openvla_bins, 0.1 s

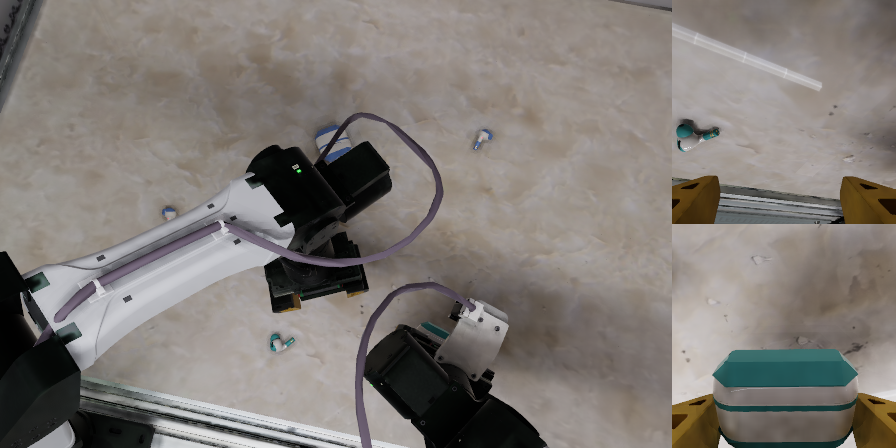R 115 156 697, 4 -19 98, 88 47 5, 59. L -17 87 702, 13 52 85, 97 -24 -1, 54. Camera 779, -1 -24 -97

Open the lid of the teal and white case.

129 128 126 136 129 122 134 126 128 127 128 127 128 120
